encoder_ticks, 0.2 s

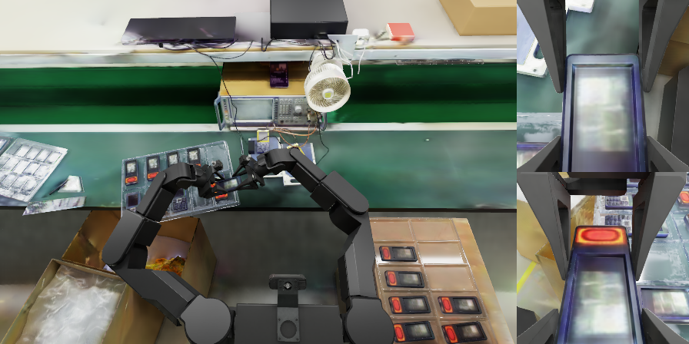R joints -86 3 73 -50 -91 58 47, 488 164 899, -23 85 -48, 97 26 1, 53. L joints 80 -54 -64 83 101 -46 -69, 474 215 892, 18 -70 -69, -97 -25 1, 53. Camera -123 48 1860, 56 3 -83, 2 -100 -3
1074,2078,2877,1478,1008,2709,2584,53,2961,1432,1318,2996,3196,1524,1261,53

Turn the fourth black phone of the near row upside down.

1074,2078,2877,1479,1008,2710,2584,43,2961,1432,1318,2996,3195,1524,1262,44
